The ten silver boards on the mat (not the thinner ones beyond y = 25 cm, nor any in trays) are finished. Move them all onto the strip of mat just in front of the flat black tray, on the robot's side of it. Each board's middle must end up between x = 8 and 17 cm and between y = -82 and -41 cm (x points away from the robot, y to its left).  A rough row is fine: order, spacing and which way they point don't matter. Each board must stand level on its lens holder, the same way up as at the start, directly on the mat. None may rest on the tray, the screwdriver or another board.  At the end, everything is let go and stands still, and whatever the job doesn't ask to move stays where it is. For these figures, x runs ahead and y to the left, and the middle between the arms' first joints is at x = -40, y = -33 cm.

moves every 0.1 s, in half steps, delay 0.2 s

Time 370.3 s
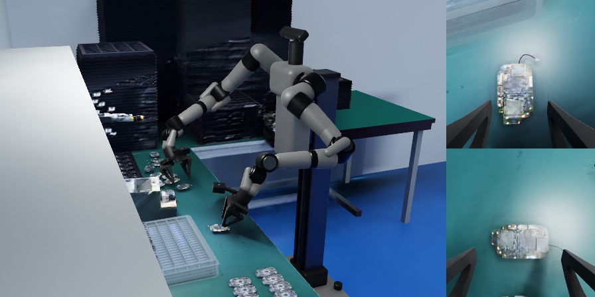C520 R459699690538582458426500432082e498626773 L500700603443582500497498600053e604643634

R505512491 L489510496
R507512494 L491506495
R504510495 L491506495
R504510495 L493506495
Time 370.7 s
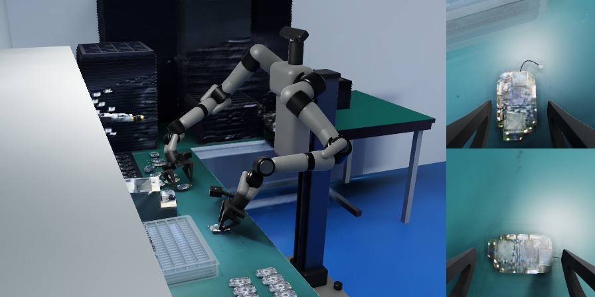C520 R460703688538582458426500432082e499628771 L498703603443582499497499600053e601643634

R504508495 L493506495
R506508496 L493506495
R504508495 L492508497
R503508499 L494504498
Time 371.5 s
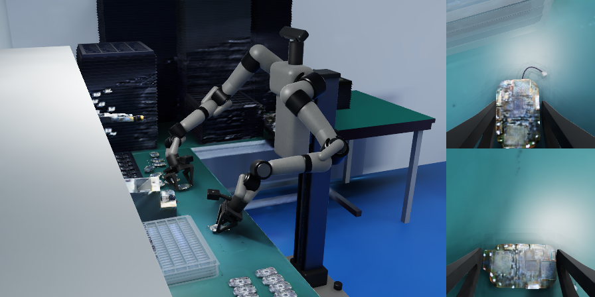C520 R462706686538582458426499432068e499629770 L496706603443582498496499600038e599644634

R497498501501502498487 L501500498500500500488
R501500503500500500487 L501500498500500500488
hold
hold
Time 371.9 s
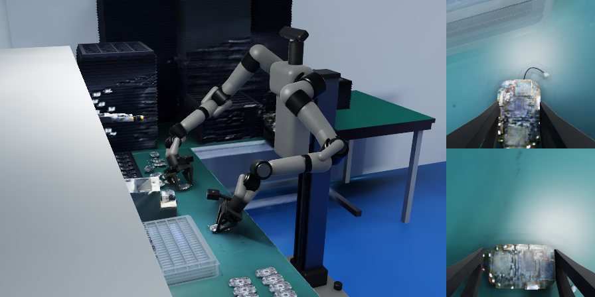C520 R462706686538582457426499432065e499629770 L496706603443582498496499600036e599644634

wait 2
R499484502 L500478500
R500468500 L502456501
R493454508500502500490 L489444524
R485446518 L478450547
R472456537502508501490 L472470566503504499490
R466474545504512501490 L468484571
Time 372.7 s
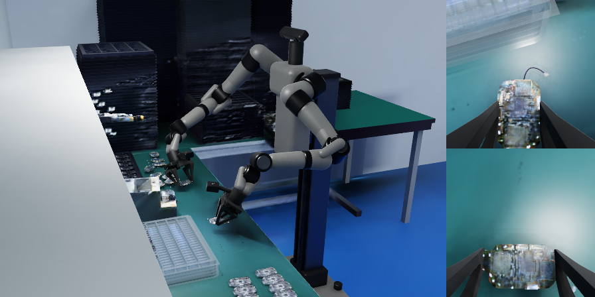C520 R462700687539581456426499433065e499627773 L495698604443582497496501600036e599644633

R474490535502510501490 L478492547
R473492533500516500490 L476492549502506501490
R468488535499524502490 L473496556500508500490
R473492528499520502490 L476496549500506500490
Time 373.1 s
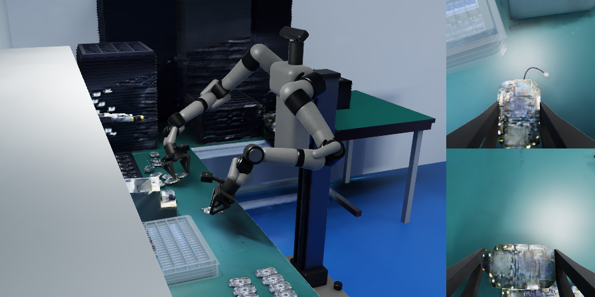C520 R458696695536582456422501438065e499623779 L490695615443582500498499600036e596646635

R472500537500522500490 L477494545497506501490
R471500538500530500490 L473494550497506501490
R479498529500522500490 L477494547500506500490
R474500535502522501490 L475496544500506500490
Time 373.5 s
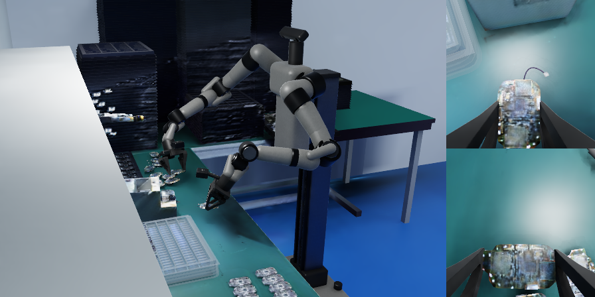C520 R453695701529582450413500450065e500621784 L485695625443582502503500600036e592648636

R470498536499528502490 L471494549497508501490
R477498528499522502490e513504524 L477494545500506500490
R474500535500524500490e513504524 L479496541498506499490
R474502537500528500490 L471496549497508501490
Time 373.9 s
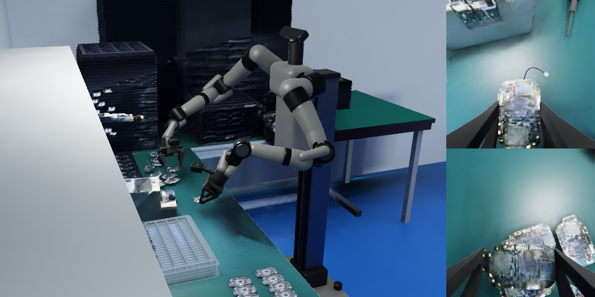C520 R448695707520582446406500466065e502620790 L480695636443582506509499600036e588649638

R479502529500522500490 L475494546500506500490
R474500535502522501490 L479496541500504500490
R469496538499528502490 L472496547498506499490
R476496530499522502490 L477496547500508500490
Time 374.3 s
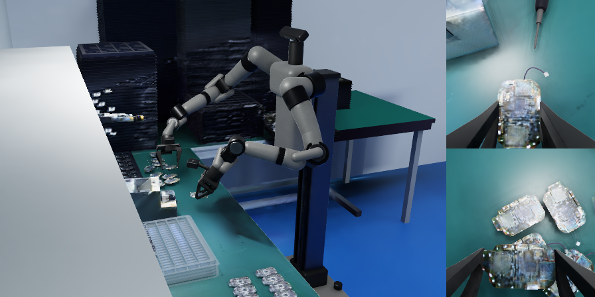C520 R443695714511582444402501481065e504620794 L476695646443582509513499599036e583651640

R476500536500522500490 L476496542498506499490
R472500537500528500490 L473498545496506501490
R477498528499522502490 L477496547500506500490
R477500534502522501490 L477494547500506500490
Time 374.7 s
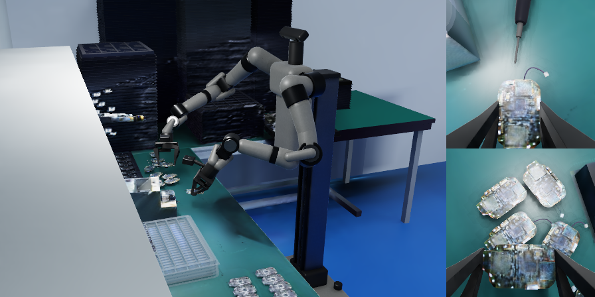C520 R439695720502582443400500498065e505619797 L471695654444582511518500598036e578651642

R474498537500528500490 L472496547498506499490
R476498530499522502490 L477496545500508500490
R475498533499522502490 L477494545500506500490
R474500537500528500490 L472498547497506501490
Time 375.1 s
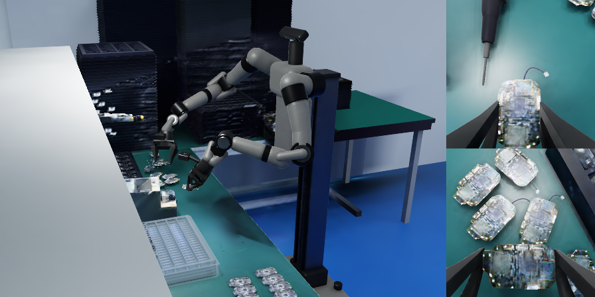C520 R434695727492582443401500514065e507619799 L466695666445582515524499597036e571652645

R478498530500522500490 L477496547499506502490
R477500534502522501490 L476494549500508500490
R471500538500528500490 L468494546497508501490
R478500532500522500490 L475492544499506502490
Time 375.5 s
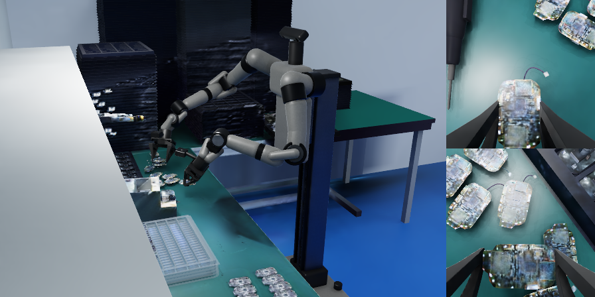C520 R429695734483582445404500530065e508619801 L463695675446582517528498596036e566653649

R478500532500522500490 L475492551499506502490
R472502541500530500490 L470496553497508501490
R476502536502522501490 L477496547500506500490
R478502537502522501490 L471490549501506503490
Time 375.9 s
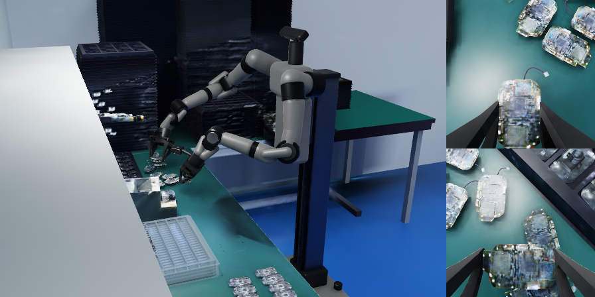C520 R425694739474581448411500545065e508620802 L458696683447583519532500595036e560652652

R472500541500528500490e506518500 L467494554499508502490
R477500534500524500490e504516499 L477494547499508502490
R482506532501522498490 L473488552501508503490
R479508533501528498490 L469494555499508502490
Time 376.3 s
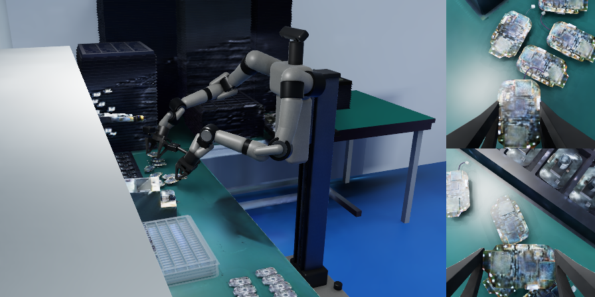C520 R419693748465582454420499560065e509621803 L453696694448583521537500593036e553651657

R480504531501522498490 L475492546502506501490e471496532
R478500532500522500490 L475488557504508501490
R472500537500528500490 L470494559500508500490
R478500530500522500490 L478498547500508500490
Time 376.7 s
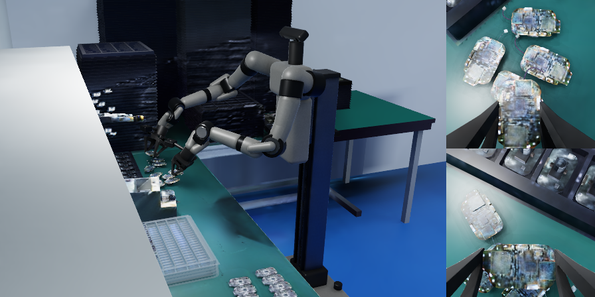C520 R415694754459582460430500571065e509623802 L448695703448582524541500591036e547650662

R481502529500522500490 L476488555503510503490
R474504535498528499490 L471492557501508503490
R478502530500522500490 L477496547500506500490
R481504529500518500490 L474488559502508501490
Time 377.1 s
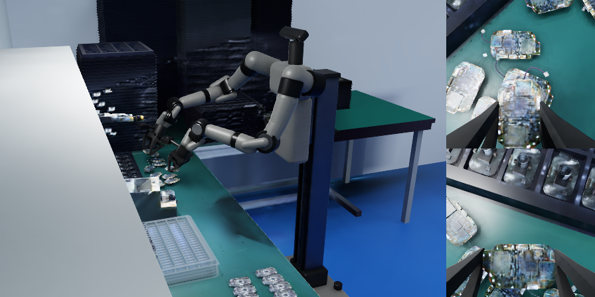C520 R410694761452582468443499582065e509625801 L444696712450582526545500589036e542647668

R474504535500520500490 L467490560501508503490
R477502534500516500490 L478492549502506501490
R475504529500512500490 L478492556502506501490
R469504527499508502490 L472500554
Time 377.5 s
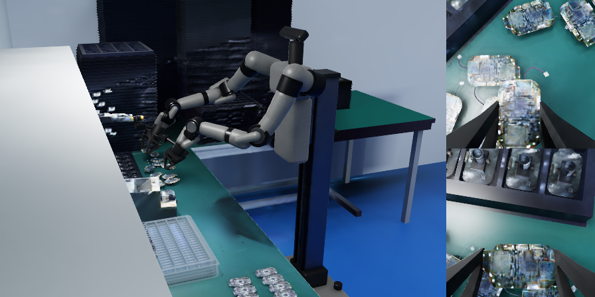C520 R407697769449582474455500589065e508627798 L439696722451583528549500587036e535643675

R472504524499506502490 L477502551502504501490
R482508508 L483504541
R486512493 L487516525
R490514492 L491524518
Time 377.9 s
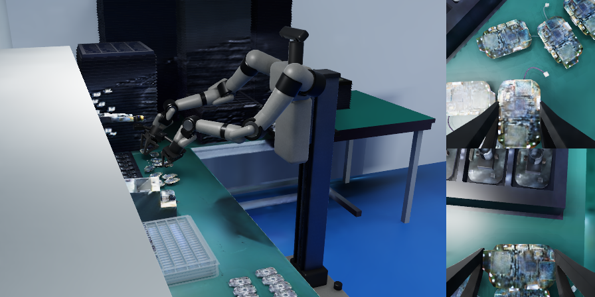C520 R404700775449583479460499592065e506627795 L435698731452582529551500586036e531639682

R491512495 L494518517
R491504495 L495508515
R491500495 L496508511
R492500493 L498510506
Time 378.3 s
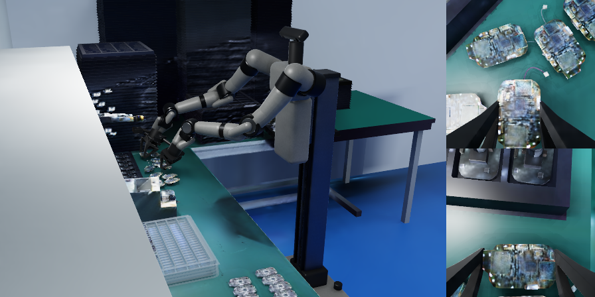C520 R403704775449583479460499592065e505628793 L434702734451582529551500586036e529637686

R492500493 L501510503
R492500493 L501508503
R491498495 L499508504
R493498495 L499510504
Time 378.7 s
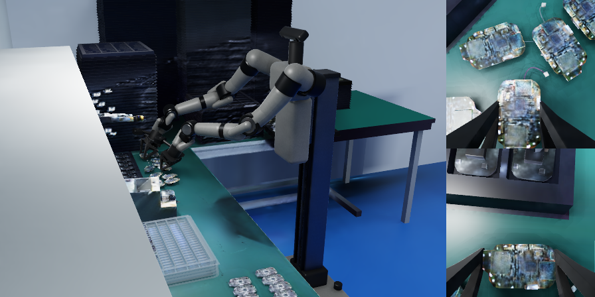C520 R403705775449583479460499592065e505628792 L433704734451582529552500586036e528636687

R496502494 L501508504
R496500494 L501504504
R496500494 L501500504
R498498495 L499498504
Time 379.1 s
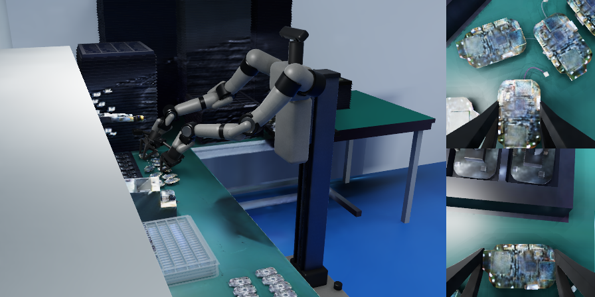C520 R402706775448583478460499592065e504629791 L433706734451582529551500586036e528636688

R498498495 L499498504
R498498495497500501519 L501498504500502500515
R497498497497500501519 L499498502500502500515
R497498497499500502515 L499498502500500500512
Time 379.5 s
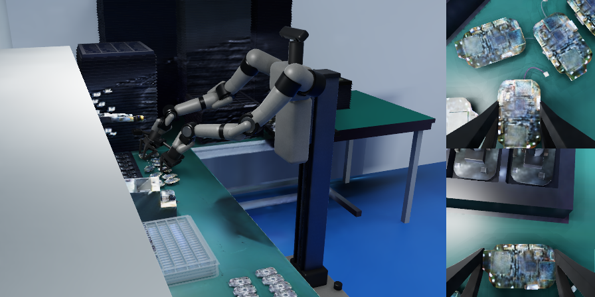C520 R402706775448583478460499592066e504629791 L433706734451582529552500586037e528636688

R499498497
hold
hold
hold
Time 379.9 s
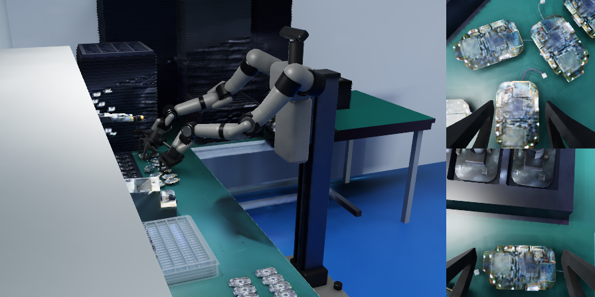C520 R402705775448582478460499592082e504629791 L433705735451582530552500585049e528636688

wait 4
R504490501 L501490496
R508478503 L503478492
R517460512 L510458489
R526450522 L521450484
R533446527 L529444485
